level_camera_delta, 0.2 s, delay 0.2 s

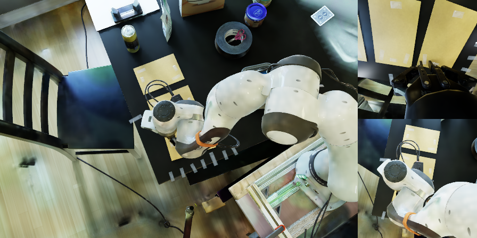R -62 1359 283, -1 100 0, 55 0 -83, 25. Camera 1383, -1 97 25, 100 1 0

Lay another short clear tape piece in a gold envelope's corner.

R511475410501425498506
